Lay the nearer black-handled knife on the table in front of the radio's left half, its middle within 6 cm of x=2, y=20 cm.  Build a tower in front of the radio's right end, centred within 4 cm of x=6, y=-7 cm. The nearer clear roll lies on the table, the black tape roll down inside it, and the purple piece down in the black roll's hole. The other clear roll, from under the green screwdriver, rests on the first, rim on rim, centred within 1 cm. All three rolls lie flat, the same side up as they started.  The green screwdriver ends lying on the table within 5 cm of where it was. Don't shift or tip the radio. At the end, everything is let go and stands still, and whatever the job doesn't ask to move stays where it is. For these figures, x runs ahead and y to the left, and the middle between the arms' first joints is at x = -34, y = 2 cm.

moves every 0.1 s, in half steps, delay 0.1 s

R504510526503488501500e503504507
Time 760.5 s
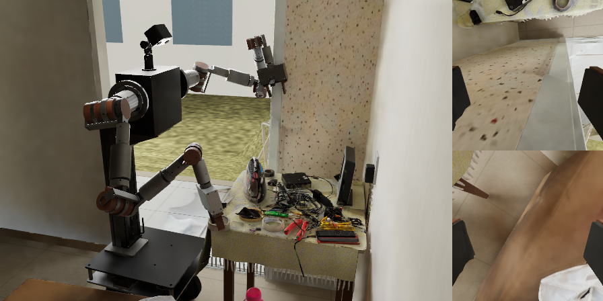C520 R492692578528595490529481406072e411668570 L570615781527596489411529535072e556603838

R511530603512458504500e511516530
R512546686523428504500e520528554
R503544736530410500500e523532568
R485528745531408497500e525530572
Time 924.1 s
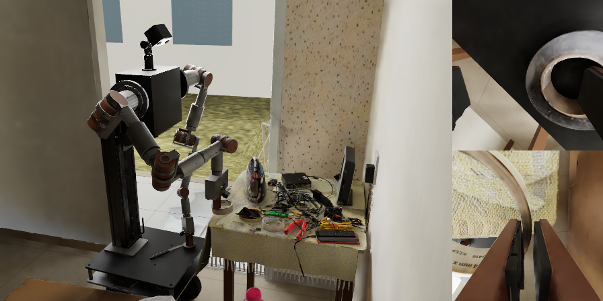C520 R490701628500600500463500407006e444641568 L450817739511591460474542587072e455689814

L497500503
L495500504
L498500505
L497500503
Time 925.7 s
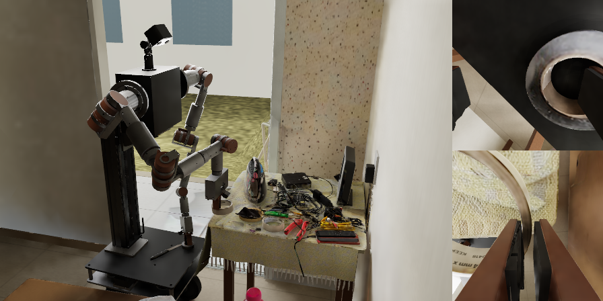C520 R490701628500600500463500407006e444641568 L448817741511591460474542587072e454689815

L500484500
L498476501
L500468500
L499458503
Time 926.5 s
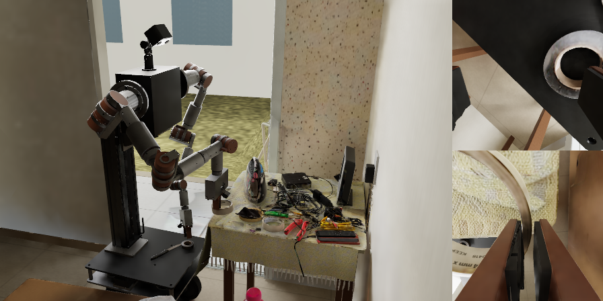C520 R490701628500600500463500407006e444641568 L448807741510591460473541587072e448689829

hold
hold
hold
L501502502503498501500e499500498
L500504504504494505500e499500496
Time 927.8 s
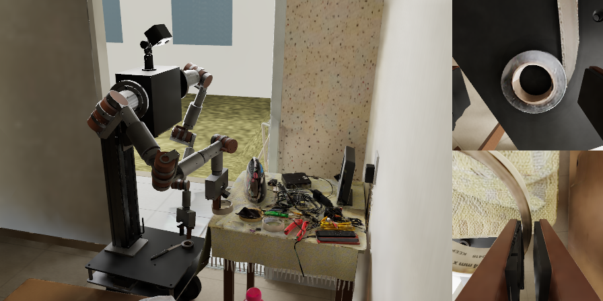C520 R490701628500600500463500407006e444641568 L442810748493596472442520579072e449689827

L467496502505482526500e504500494
L467492497505484524500e503500497
L470492499505486519500e502500495
L477492496501490515500e503500497
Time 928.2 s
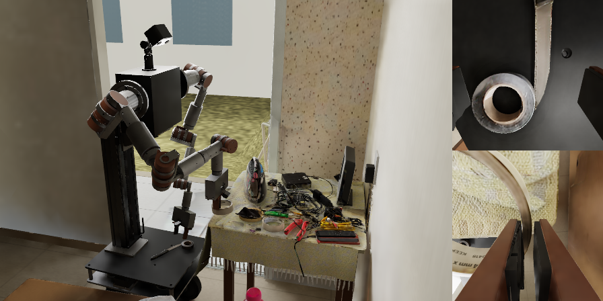C520 R490701628500600500463500407006e444641568 L436809748481595474431505572072e450689826

L486496497502496510500e501500497
L496498500e501500497
hold
hold
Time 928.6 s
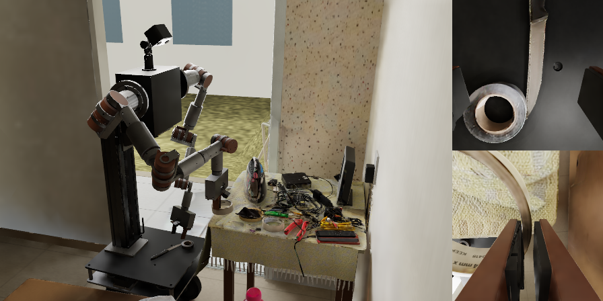C520 R490701628500600500463500407006e444641568 L433808747475593474427500568072e450689825

hold
hold
hold
hold
L507508506502514493469
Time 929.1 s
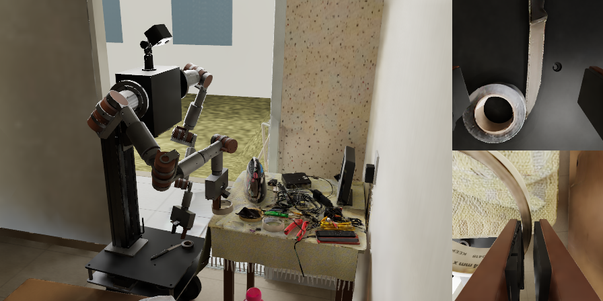C520 R490701628500600500463500407006e444641568 L433808747475593474427499568072e450689825

L517514511501528485469
L519514512503532484489
L518514513503532486500
L510508505501518491500
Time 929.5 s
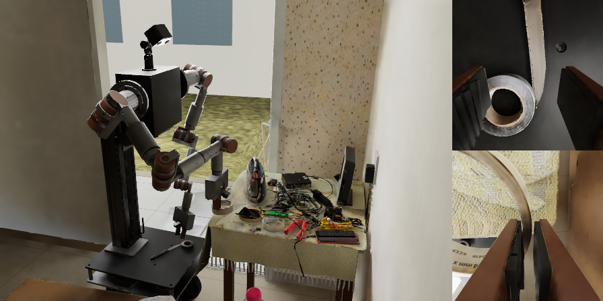C520 R490701628500600500463500407006e444641568 L436810749479596480442505581044e453690823

L510508505501516491500e492498490
L514512508502522489500e491498488
L512510508503518490500
L509508507501518491500
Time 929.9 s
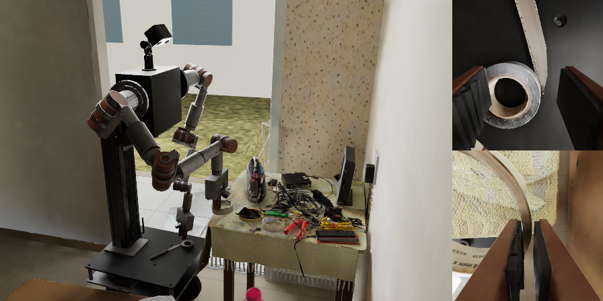C520 R490701628500600500463500407006e444641568 L439813751484597484456508589043e453690821

L510508505501518491500
L509508507502516493500
L508506505502514493500
L508506505502514493500e486498492
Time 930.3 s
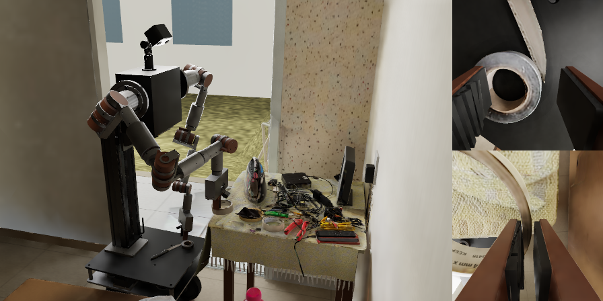C520 R490701628500600500463500407006e444641568 L441815753488598487468509594043e454690819

L508506504502512495500e483498494
L504506505500510496500
L505504502500510496500
L507504506502508495500
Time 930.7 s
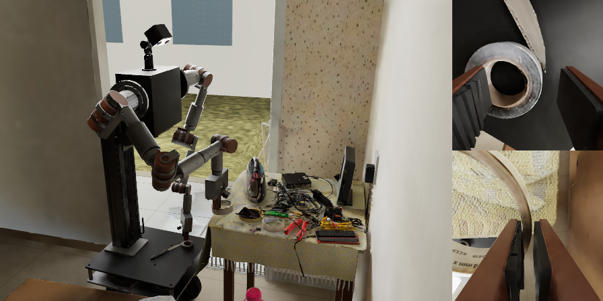C520 R490701628500600500463500407006e444641568 L442816753492599489477509597043e453689818

L505504502500508496500
L503504503501506497500
L503502501501506497500
L503502501499506498500e489498498
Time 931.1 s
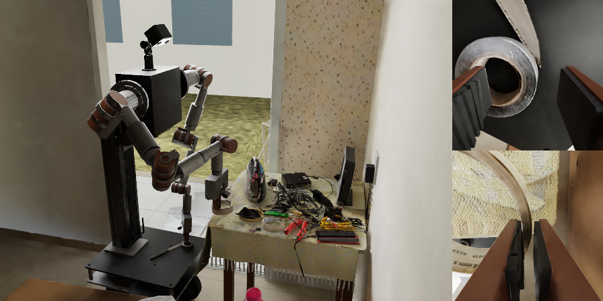C520 R490701628500600500463500407006e444641568 L443817755494599490483509598043e453689817

L503502503499506498500e489498498
L501504504501504497500
L503504501500506496500
L503502501501506497500
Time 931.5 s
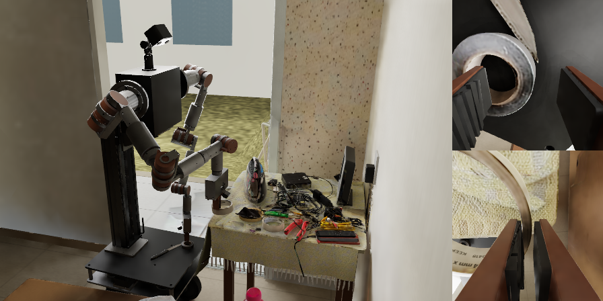C520 R490701628500600500463500407006e444641568 L444818755496599491489509599043e452689817

L503502501501504497500
L504502500499504498500
L503502503499506498500
L503502503501506497500
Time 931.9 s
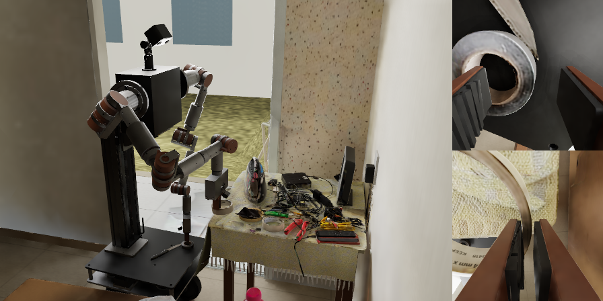C520 R490701628500600500463500407006e444641568 L445818755497600491492509599043e452689816

L503502501501506497500
L503502501
hold
hold
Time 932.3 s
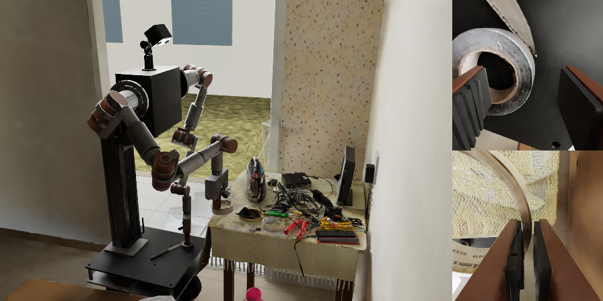C520 R490701628500600500463500407006e444641568 L445818756498600491495509600043e453689816

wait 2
L500502500
L500504500
hold
L500504500
L499504498
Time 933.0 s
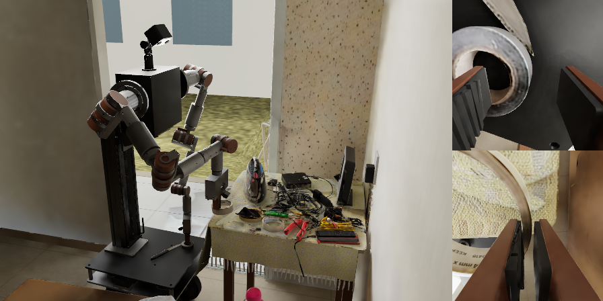C520 R490701628500600500463500407006e444641568 L445819756498600492496508600043e453689815

hold
L499502498
L502504499
L502504499
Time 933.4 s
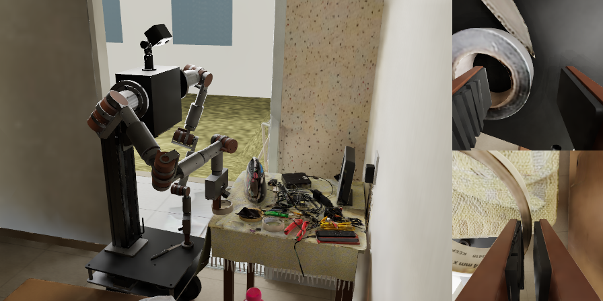C520 R490701628500600500463500407006e444641568 L445819756498600492497508600043e453689814

L500504500
L500504500
L499504498
L499504498
